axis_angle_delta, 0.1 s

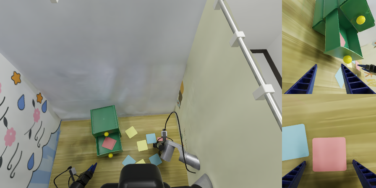R 375 -210 27, 42 -1 -91, -3 -100 0, 97. L 221 291 125, 83 -34 -44, 13 -64 76, 52. Camera 67 -22 1368, 49 -2 -87, -3 -100 0

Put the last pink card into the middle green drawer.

right position: 0.0 0.0 -0.6; rotation: 0.12 0.57 -0.82 0.1; gripper: 9.7
left rotation: -0.40 -0.91 0.14 0.1; gripper: 5.2
